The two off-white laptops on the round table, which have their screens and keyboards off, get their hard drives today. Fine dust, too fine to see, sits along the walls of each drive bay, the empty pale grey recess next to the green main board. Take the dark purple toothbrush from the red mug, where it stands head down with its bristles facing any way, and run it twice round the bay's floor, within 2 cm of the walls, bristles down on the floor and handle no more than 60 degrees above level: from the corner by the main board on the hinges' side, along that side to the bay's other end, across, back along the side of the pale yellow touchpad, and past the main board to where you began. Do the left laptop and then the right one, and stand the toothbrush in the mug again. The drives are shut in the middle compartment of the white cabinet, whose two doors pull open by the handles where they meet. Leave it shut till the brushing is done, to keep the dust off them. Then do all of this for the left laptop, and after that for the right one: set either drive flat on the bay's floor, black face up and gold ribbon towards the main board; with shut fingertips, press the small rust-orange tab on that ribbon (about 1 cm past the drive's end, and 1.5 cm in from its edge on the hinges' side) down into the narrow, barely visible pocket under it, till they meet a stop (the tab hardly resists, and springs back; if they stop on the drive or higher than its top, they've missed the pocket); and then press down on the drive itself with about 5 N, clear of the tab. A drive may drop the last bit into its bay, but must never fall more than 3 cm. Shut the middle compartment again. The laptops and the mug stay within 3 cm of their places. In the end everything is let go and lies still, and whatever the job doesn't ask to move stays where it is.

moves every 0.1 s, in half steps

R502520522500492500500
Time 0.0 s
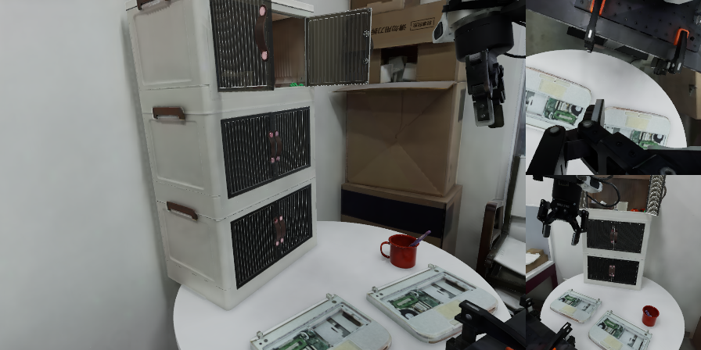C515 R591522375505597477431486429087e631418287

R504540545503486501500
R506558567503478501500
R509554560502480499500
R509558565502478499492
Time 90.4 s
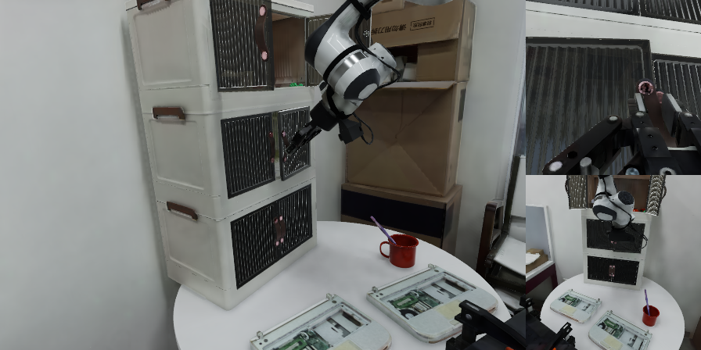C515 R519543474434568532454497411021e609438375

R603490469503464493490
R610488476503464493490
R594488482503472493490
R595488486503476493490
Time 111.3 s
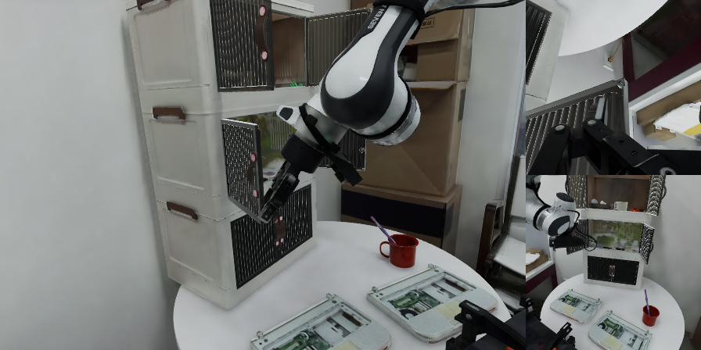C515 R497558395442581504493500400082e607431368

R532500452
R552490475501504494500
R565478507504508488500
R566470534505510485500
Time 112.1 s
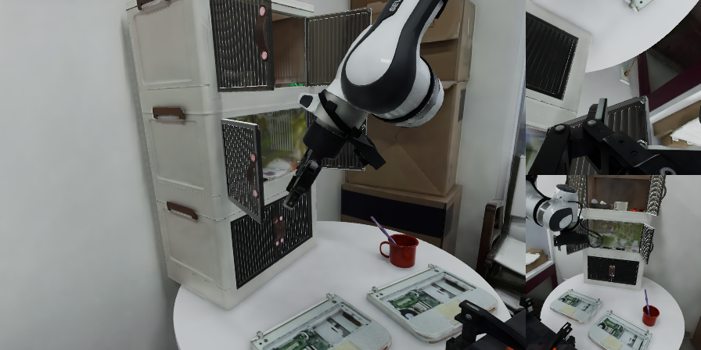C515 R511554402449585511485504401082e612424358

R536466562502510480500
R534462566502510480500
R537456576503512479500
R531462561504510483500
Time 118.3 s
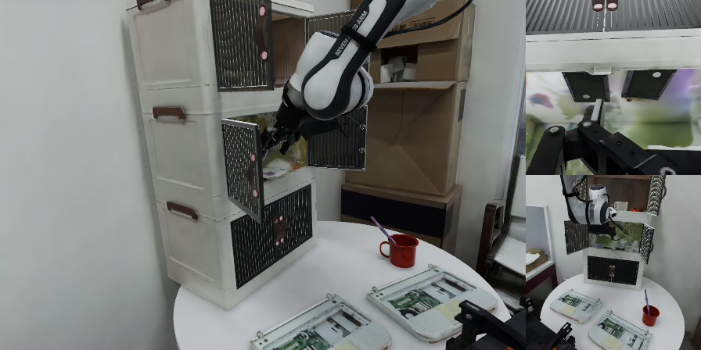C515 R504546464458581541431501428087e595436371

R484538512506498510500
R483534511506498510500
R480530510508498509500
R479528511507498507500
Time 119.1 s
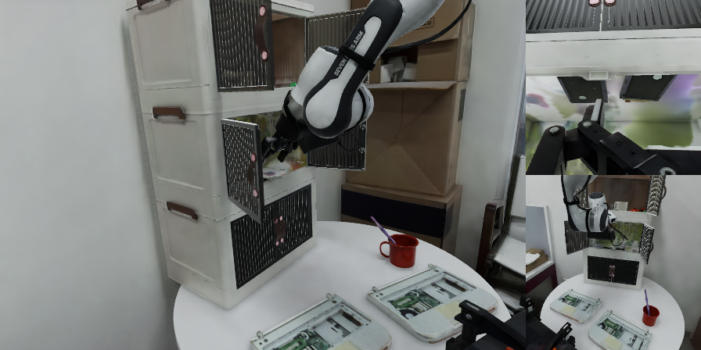C515 R502551465455578544431501428087e592440373

R491514508
R491514508
R491514505
R493512504
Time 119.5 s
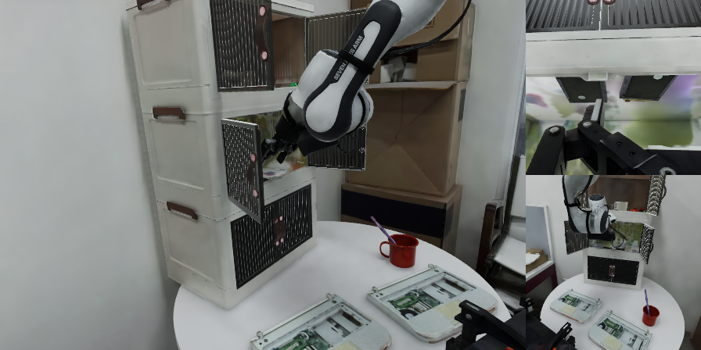C515 R501552466454577544431500427087e591441374

R498506504
hold
R501496502
R502494499
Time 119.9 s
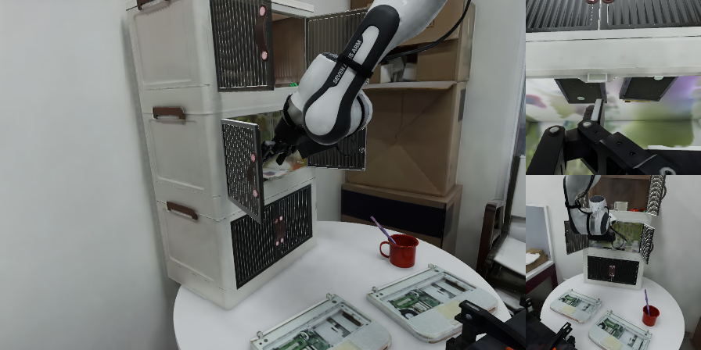C515 R500553466453576544431500427087e591442375

R502496499
R502498496
R502498496
R502498496
R502498496
R502498496
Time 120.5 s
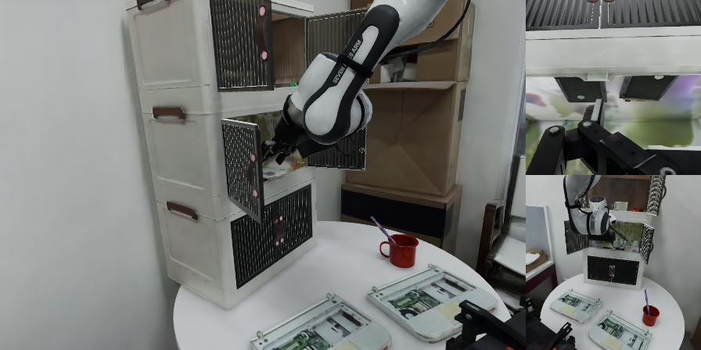C515 R500553467453576544432500427087e591442375

R502498496
R484514505501504502500
R465530515502508503500
R446544524503514505500
R430554532503518508500
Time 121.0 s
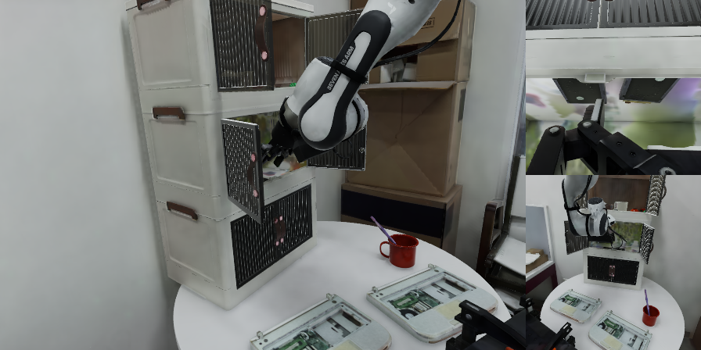C515 R497555467454576546430502428087e585444374

R423562538504518510500
R420566542505518511500
R431566548503518508500
R441564549500516507500
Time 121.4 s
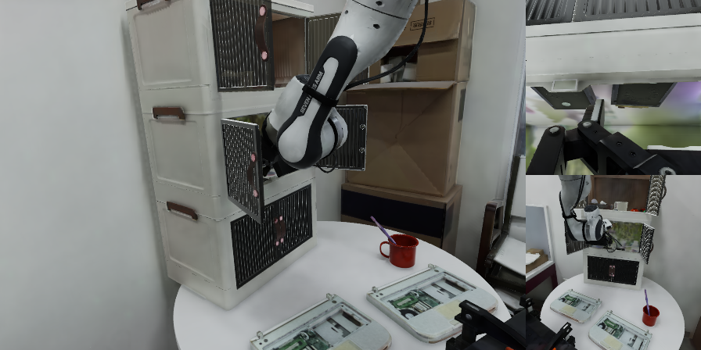C515 R487562470456574551426502433087e573452374

R458550542499514506500
R469544541497512502500
R478542540493510500500
R484536531492508498500
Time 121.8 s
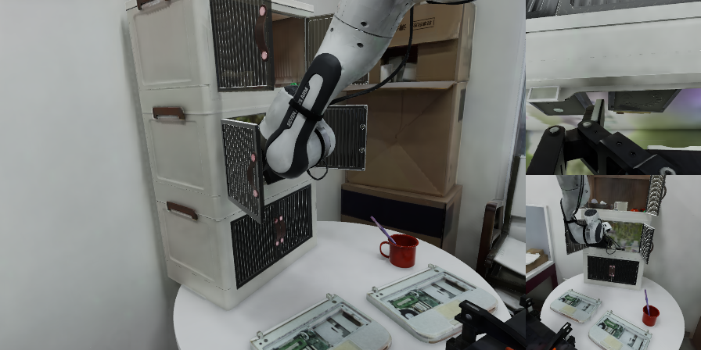C515 R483567474457574552425502434087e568459375

R485536528489508497500
R484538524489508497500
R484538519487506498500
R486534516488506500500
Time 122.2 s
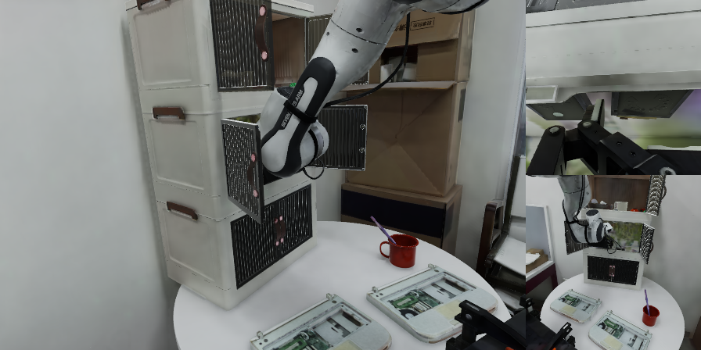C515 R481569477460576551424503435087e567462376

R488534515488506500500
R489534516488506500500
R490534518488506500500
R490534518488506500500
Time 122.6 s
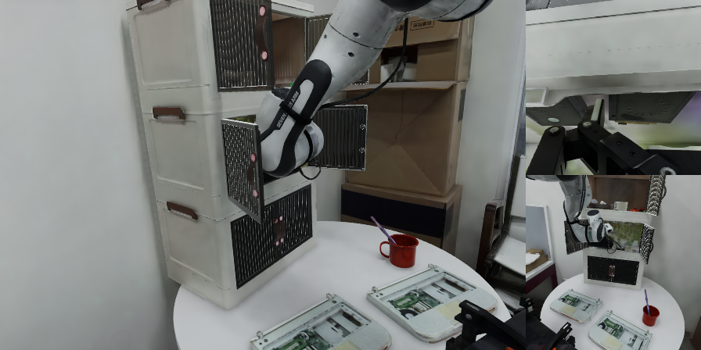C515 R480571478461578549424503435087e567464377

R493532516489506502500
R496528512491504501500
R496524509492504503500
R499522506492504503500
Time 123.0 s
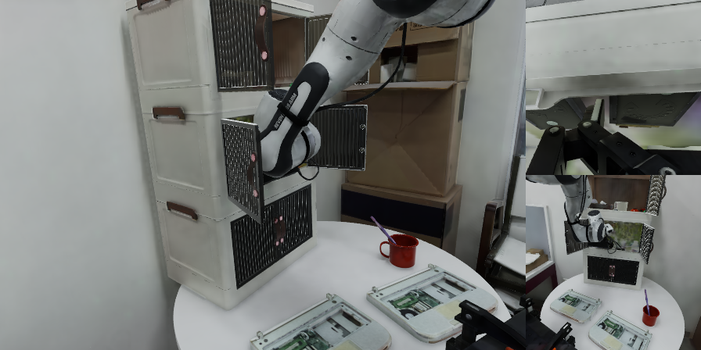C515 R479572479462579549423503436087e567466377

R499520506492504503500
R500520504492504503500
R500518504494502501500
R500514504
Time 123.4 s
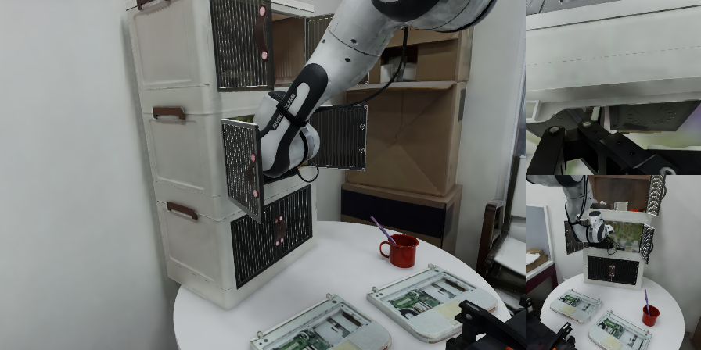C515 R479574480462580547422500437087e567467378

R499508503
hold
hold
R499496498
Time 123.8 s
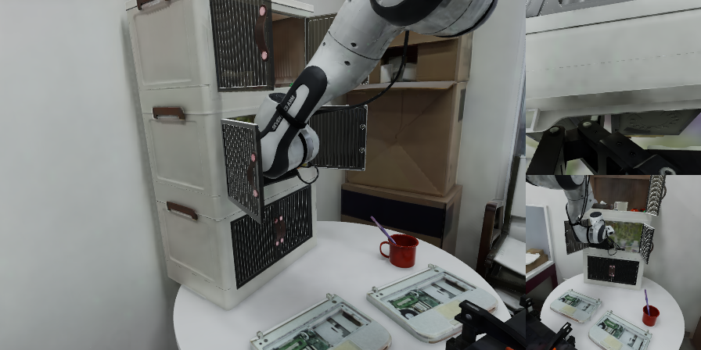C515 R479575480462580546422500437087e567469379

R501496497
hold
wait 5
R503498498500500500460
R503498498500500500460
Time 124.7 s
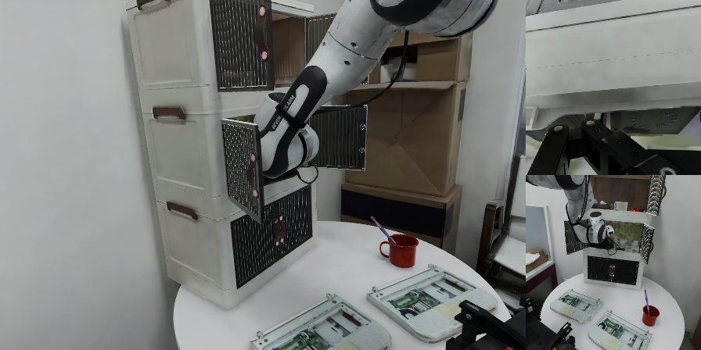C515 R479575480462580546423500437079e567469379

R503498498500500500460
R503498498500500500460
R502498496500500500460
R502498496500500500460
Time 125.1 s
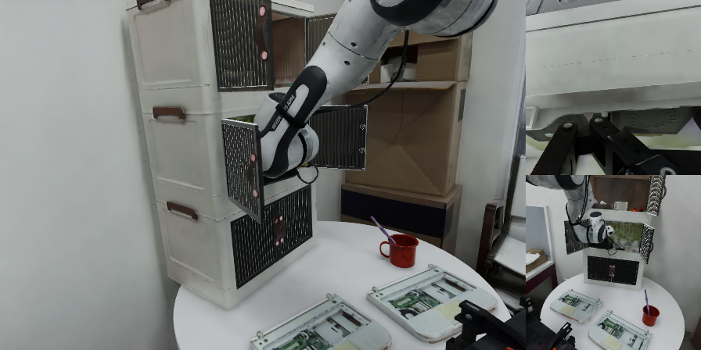C515 R479575480462580546423500437074e567469379

hold
hold
hold
hold
R502478503512498509490
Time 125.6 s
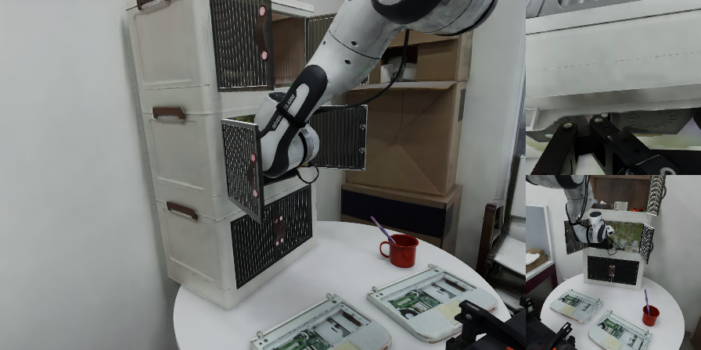C515 R479574480462580546423500437074e567468379

R503460505524496520490
R505442509533492527490
R509436506535490530490
R509432504529488524490
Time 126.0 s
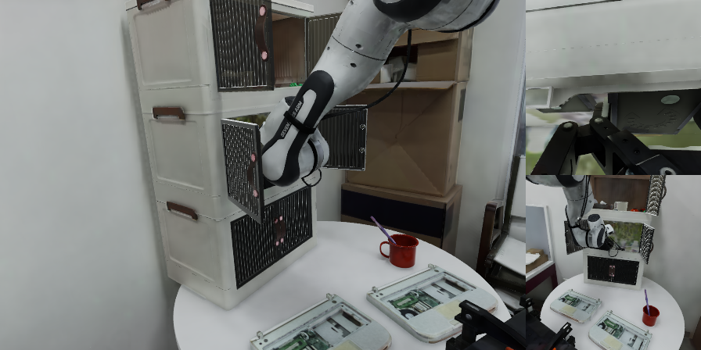C515 R479568481451567556424499434074e569467379

R509430504523486519490
R514428496514484510490
R518424491506482506490
R537432472501484502490
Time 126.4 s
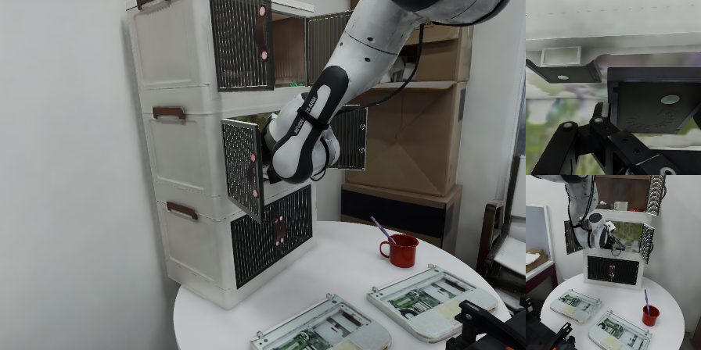C515 R482559481444560557428500430074e575463381

R557442455496484498490
R548462456495488496490
R555474445492490491490
R560482437489492486490
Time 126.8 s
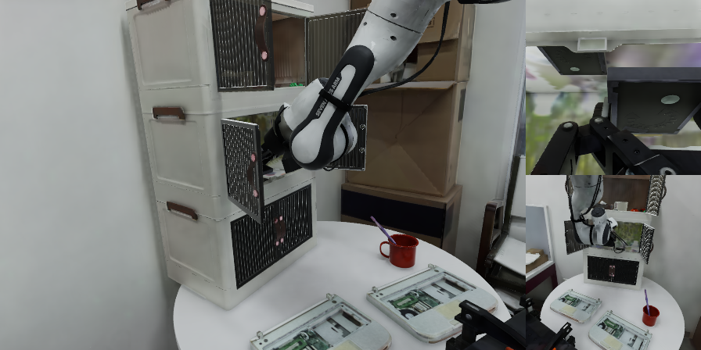C515 R490554476443562553431500427074e584454381

R565484429485492483490
R572482427484492482490
R580480427483492480490
R585480428485492479490
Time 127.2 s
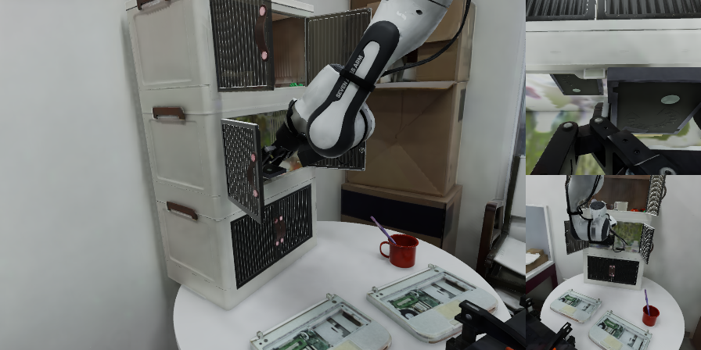C515 R500554466447571546434499425074e592445378

R564482448488494484490
R559494447492490484490
R556506446493484485490
R557516444495480484490
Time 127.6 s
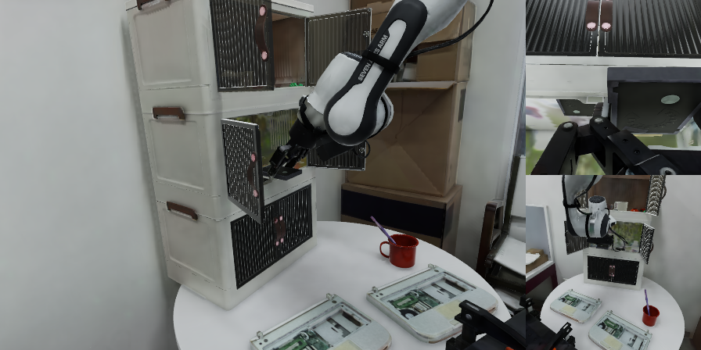C515 R509555457452579539437500422074e600439374

R551532450499472487490
R545544458503466489490
R527542471505468492490
R517550475506464494490
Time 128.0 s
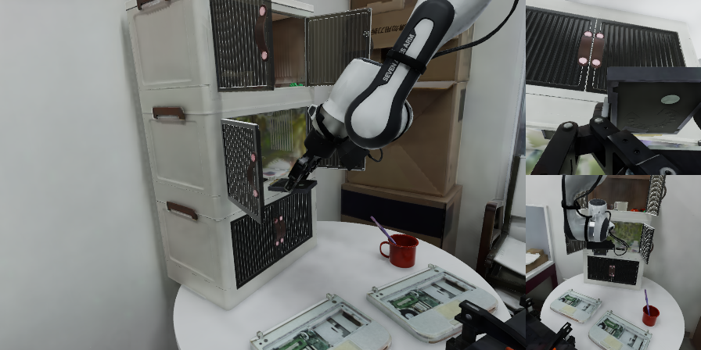C515 R518563447453583530450504413074e608439375

R511558479505462497490
R503552486506466499490
R506556487504464500490
R509560488506462499490
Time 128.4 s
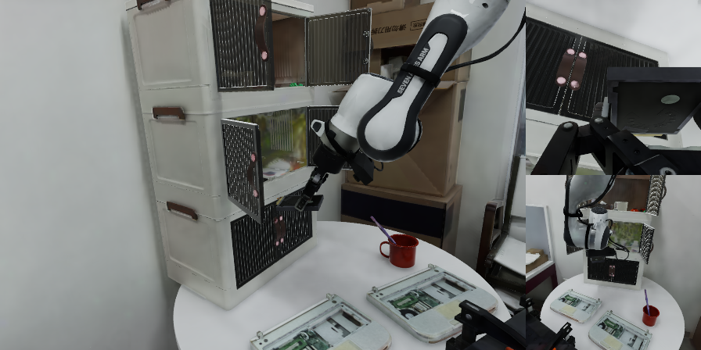C515 R521573440452585522468506406074e613444379

R505550492507468500490
R507554493507466500490
R507560489506464499490e554572537
R506552494507468500490
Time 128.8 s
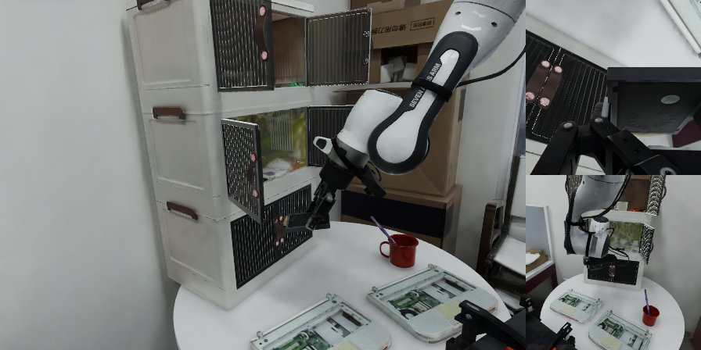C515 R525583433453587514487508401074e619450383

R507556496507466500490
R510560496507464500490
R505554504507470500490
R505558504507468500490
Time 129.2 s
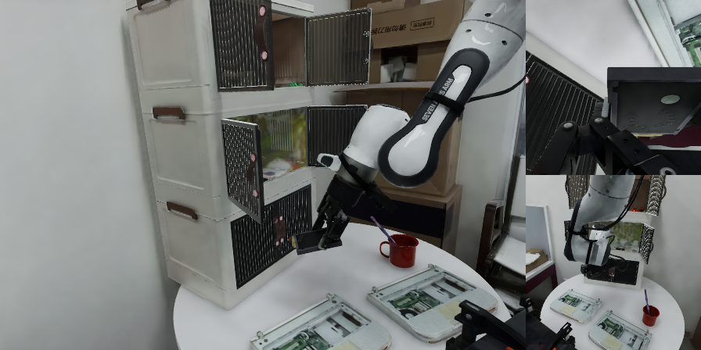C515 R529592426454589505505509401074e624457386

R507564503507466500490
R503556508507470500490
R504562507508468502490
R507566503510466501490
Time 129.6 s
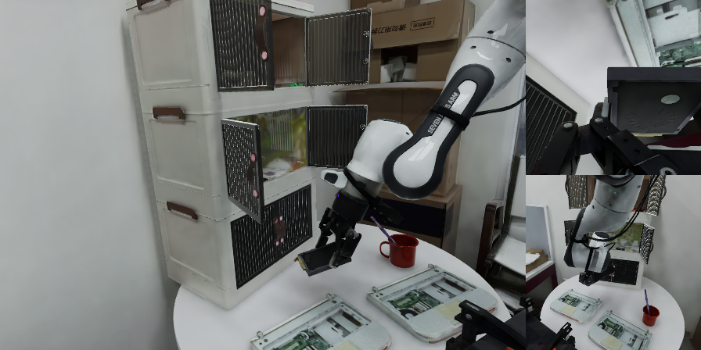C515 R532601420457590498524509403074e627463388

R505560509510470501490e517566520
R510568505509470499490
R514576503510466496490
R511570507510470496490
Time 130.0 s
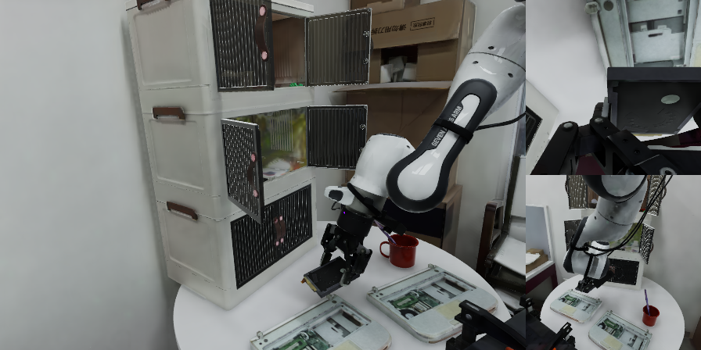C515 R536610414460591491541509409074e629469390

R510574508509472499490
R506576513509476499490
R503574517509478499490e487564517
R499566522509484499490
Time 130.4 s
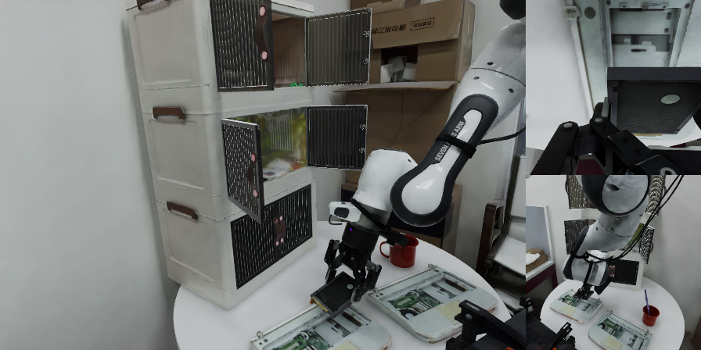C515 R539618410463592487553509416074e630475392

R494560528509490499490
R488552533509496499490
R485546537510498501490
R485542540508500502490
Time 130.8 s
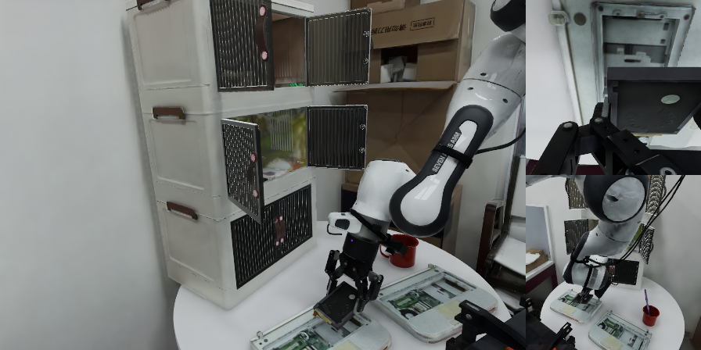C515 R540624408466593485557508418074e627478393

R486538539509502504490
R485538537508502505490
R487538536508502505490
R484538536508502505490
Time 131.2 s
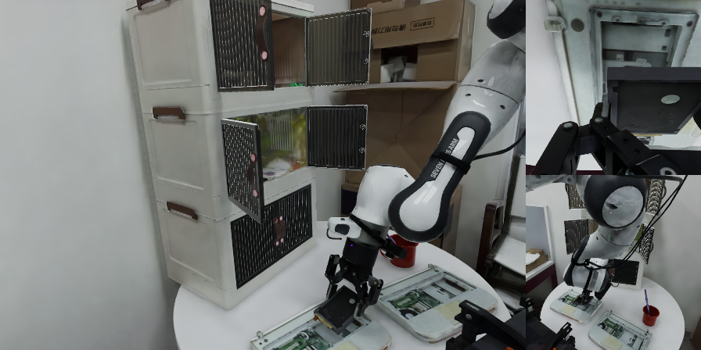C515 R540627409466593485557508418074e627481393

R484532536509502504490
R484526536509502504490
R483520537509502504490
R483514537508504505490
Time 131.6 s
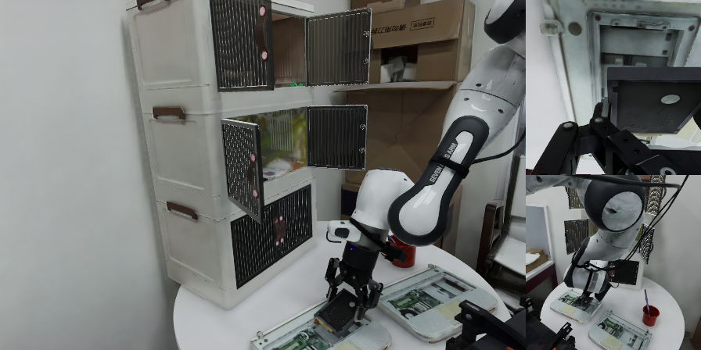C515 R540629409466593485558508419074e626483394

R483514537508504505490
R484514536508504505490
R486514530508504505490
R488512522505504504490
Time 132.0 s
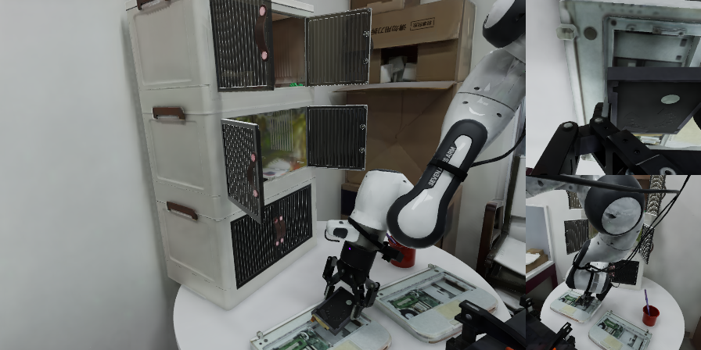C515 R539630412465593488557511419074e626484394

R493508511
R497502507
hold
R503496501
